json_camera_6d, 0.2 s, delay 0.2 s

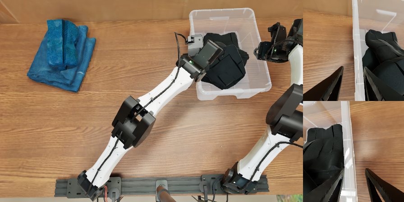R 448 -199 899, -12 -16 98, 99 7 13, 42. L 173 -175 889, 12 -40 91, 99 -6 -16, 42. Camera 898, 0 -33 -94
{"right": {"position": [0.448, -0.199, 0.899], "rotation": [0.094, -0.984, -0.151, 0.989, 0.074, 0.131], "gripper": 0.042}, "left": {"position": [0.173, -0.175, 0.889], "rotation": [-0.119, -0.914, -0.388, 0.986, -0.062, -0.157], "gripper": 0.042}}

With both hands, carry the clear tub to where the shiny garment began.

{"right": {"position": [0.440, -0.193, 0.854], "rotation": [0.077, -0.990, -0.115, 0.984, 0.057, 0.167], "gripper": 0.042}, "left": {"position": [0.169, -0.164, 0.849], "rotation": [-0.118, -0.924, -0.365, 0.986, -0.066, -0.153], "gripper": 0.042}}
